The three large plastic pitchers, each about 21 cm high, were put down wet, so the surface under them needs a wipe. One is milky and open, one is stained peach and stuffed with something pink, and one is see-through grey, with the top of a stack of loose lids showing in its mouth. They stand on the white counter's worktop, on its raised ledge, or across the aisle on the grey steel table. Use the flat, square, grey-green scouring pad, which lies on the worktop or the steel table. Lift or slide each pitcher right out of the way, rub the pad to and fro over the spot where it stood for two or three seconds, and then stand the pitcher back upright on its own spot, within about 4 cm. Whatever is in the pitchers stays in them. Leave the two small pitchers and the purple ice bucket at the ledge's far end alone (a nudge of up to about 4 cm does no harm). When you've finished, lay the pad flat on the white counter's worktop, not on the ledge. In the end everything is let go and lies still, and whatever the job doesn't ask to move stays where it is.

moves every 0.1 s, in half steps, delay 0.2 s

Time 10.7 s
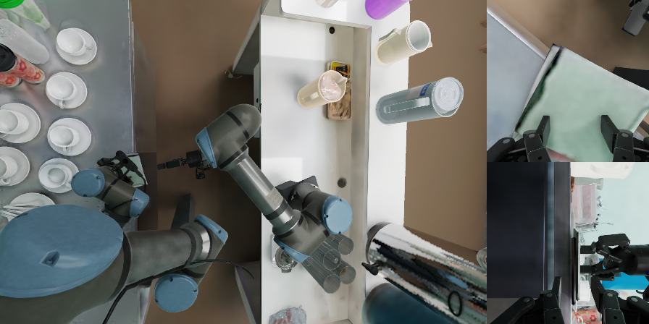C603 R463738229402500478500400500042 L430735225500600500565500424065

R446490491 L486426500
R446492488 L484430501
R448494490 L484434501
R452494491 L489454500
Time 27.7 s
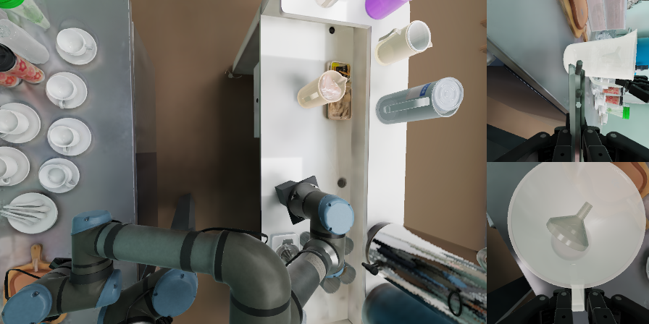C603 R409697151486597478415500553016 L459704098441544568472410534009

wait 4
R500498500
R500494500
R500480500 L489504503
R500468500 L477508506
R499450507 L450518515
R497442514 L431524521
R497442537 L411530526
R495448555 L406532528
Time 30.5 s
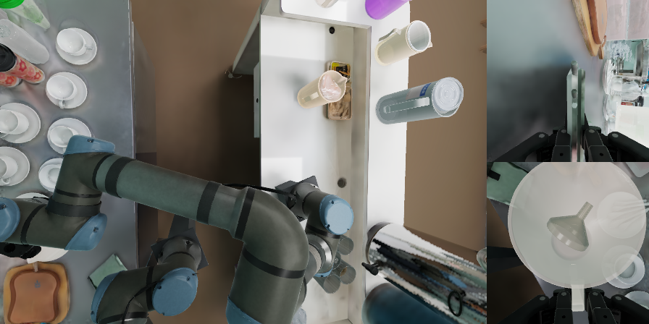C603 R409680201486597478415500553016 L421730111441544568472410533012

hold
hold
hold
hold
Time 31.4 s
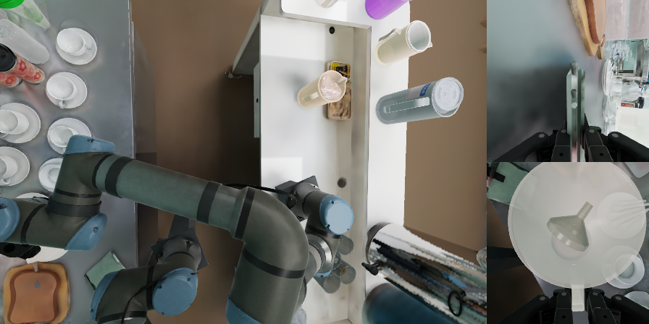C603 R409680201486597478415500553016 L415731117441544568472410533012

L449502565
L484500524
L506500500
L519500482
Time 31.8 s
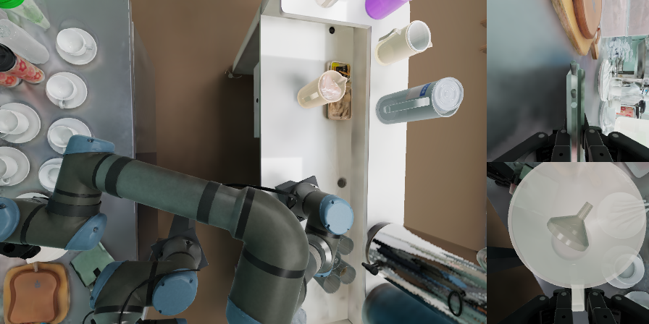C603 R409680201486597478415500553016 L405731129441543568472410533013

L517500477
L524500493
L532500507
L549502527
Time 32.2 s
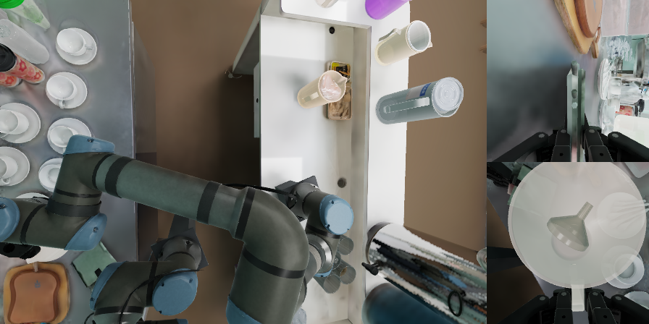C603 R409680201486597478415500553016 L407731128441543568472410533012

L559502537
L555502536
L542500526
L511502500
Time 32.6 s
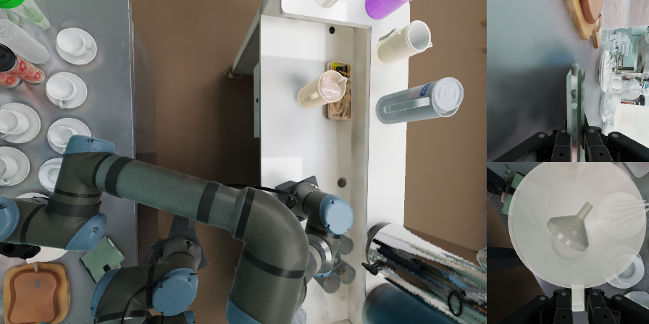C603 R409680201486597478415500553016 L417731133441543568472410533012

L490502482
L464502457
L455500443
L461500449
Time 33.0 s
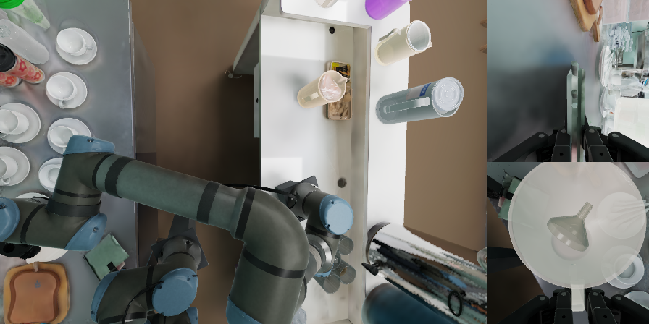C603 R409680201486597478415500553016 L416731131441543569472410532012

L471500462
L500500489
L520500506
L547500524
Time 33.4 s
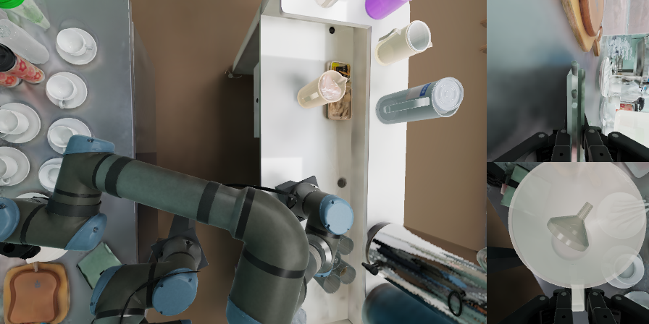C603 R409680201486597478415500553016 L411731125441543568472410533012

L559502534
L555502533
L542502526
L510500501
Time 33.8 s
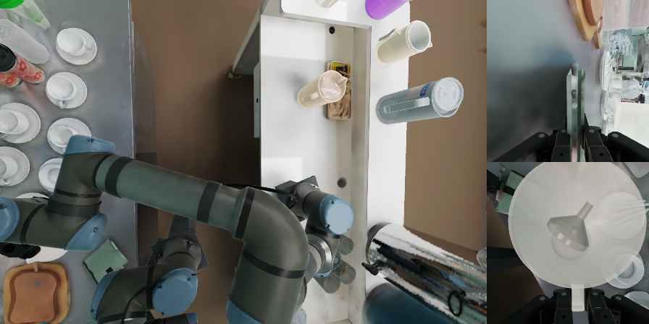C603 R409680201486597478415500553016 L418731129441543568472410533012

L489500483
L465500459
L457502445
L461502449
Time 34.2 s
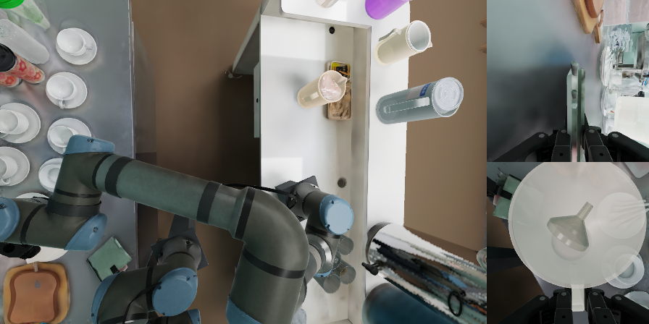C603 R409680201486597478415500553016 L420730129441543568472410533012

L469500460
L489500477
L499500484
L510480485
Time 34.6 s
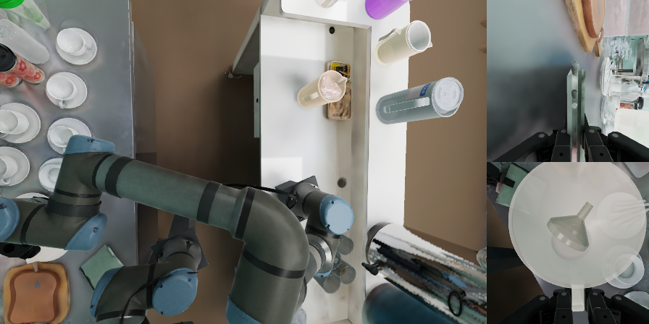C603 R409680201486597478415500553016 L413731121441543568472410533012

L514460480
L519454476
L519462479499502499490
L511478486499502499490
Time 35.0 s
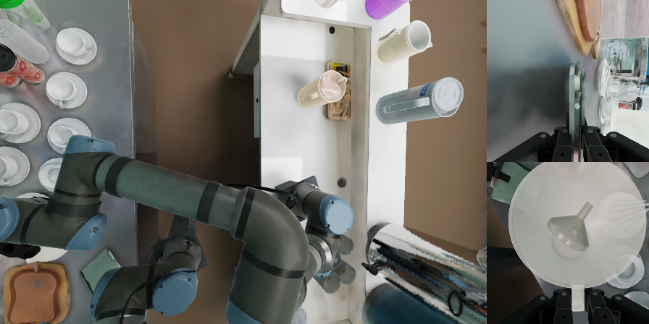C603 R409680201486597478415500553016 L415726119441543568472410533010

L506490492499500499491
hold
hold
hold
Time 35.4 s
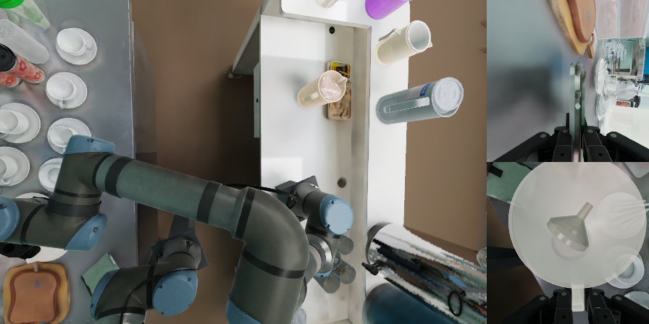C603 R409680201486597478415500553016 L417723116442544568471410533009

hold
R500502486 L507494493
R500504472 L513488485
R500506438 L533478468
R501510415 L546470458
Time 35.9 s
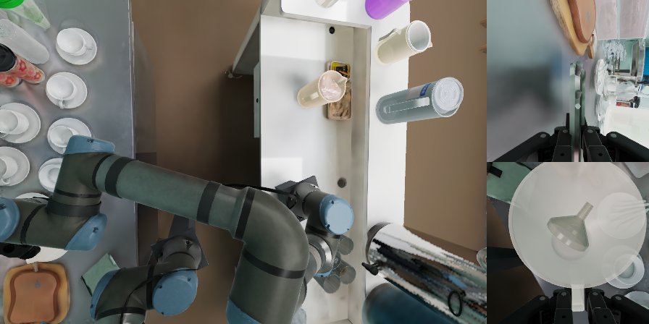C603 R409680200486597478415500553016 L417722116442544568471410533009

R502512394 L567464451
R501512390 L577462455
R502512385 L589462460
R502512385 L592462465
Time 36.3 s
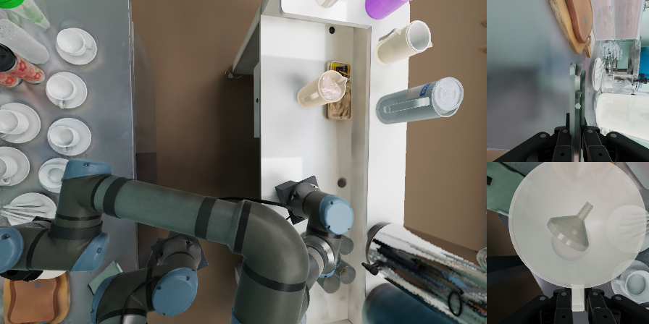C603 R409682185486596478415500553016 L426717109442544568471410533009

R504520390 L598464468
R504524393 L599466470
R501534409 L594468472
R501540424 L586470477
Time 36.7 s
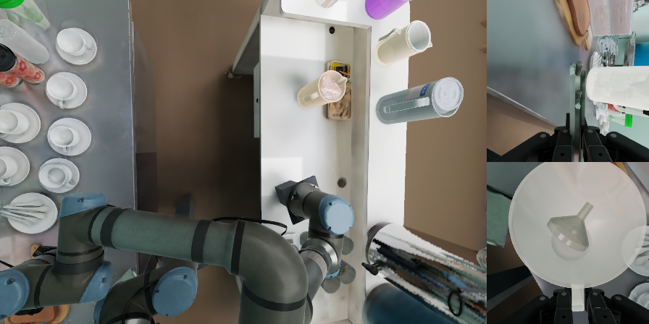C603 R409684163486596478415500553016 L445709102442544568471410533009

R500550452 L562478483
R502554467 L544484488
R503554486 L517492494
R503548492 L509496497
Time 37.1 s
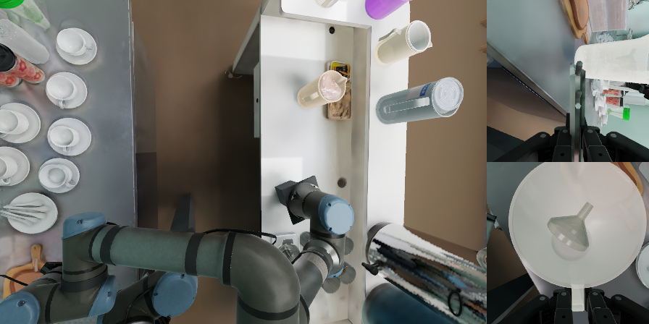C603 R409689153486596478415500553016 L457705099442544568471410533009

R503534497
R501524499
R501514499501500499539
R503510497501500499539
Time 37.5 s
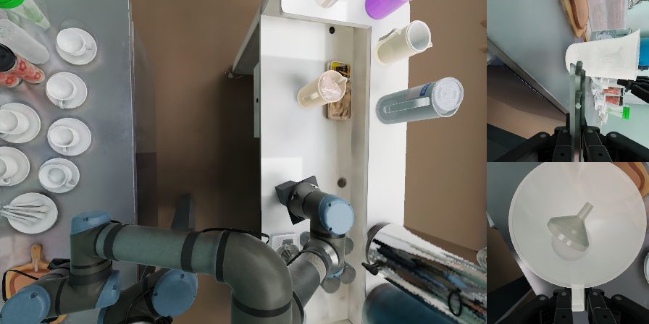C603 R409696152486596478415500553016 L459704098442544568471410533009

R503506497501500499539
R503506497500500500529
R503506500500500500516
R501506499
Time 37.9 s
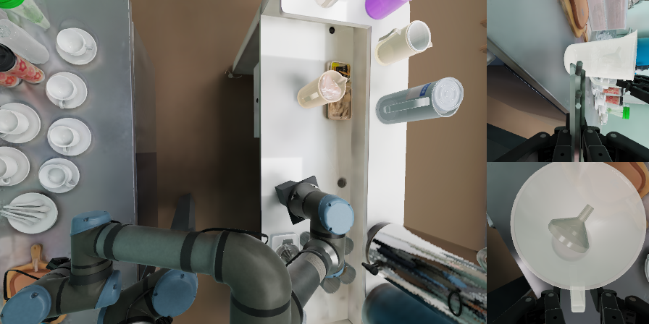C603 R409697152486597478415500553052 L459704098442544568471410533009

hold
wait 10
R503486503 L494488497499502501491
R504472507 L489476497497506503491
R508440514 L476448496494512506491
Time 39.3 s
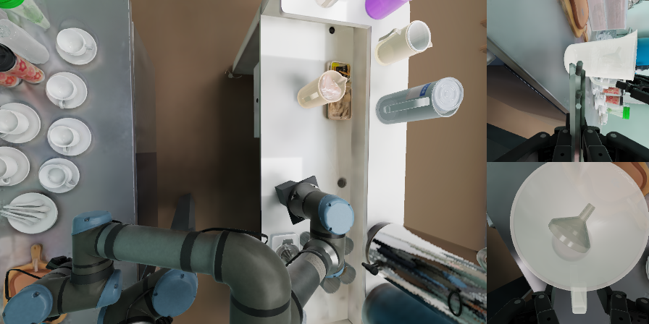C603 R410698151486597478415500553055 L459704098442544568471410533009

R510416521 L469430494491516506491
R517396534499502499500 L455408494487520507491
R521392544499506496500 L451400495487522507491
R535394570496514490500 L439390504486526508491
